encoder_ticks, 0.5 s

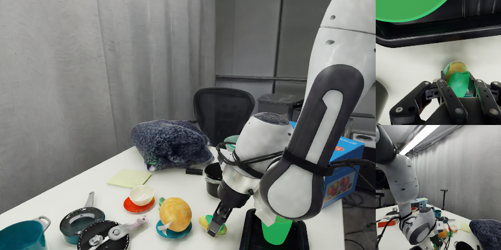R joints -7 33 3 -134 -6 187 -2, 580 -14 19, 34 2 -94, -7 100 0, 39. Camera 369 444 479, 51 -80 -32, -85 -53 -2
1971,2418,2087,521,1985,4179,2025,39

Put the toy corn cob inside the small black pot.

1973,2412,2086,513,1994,4182,2017,0
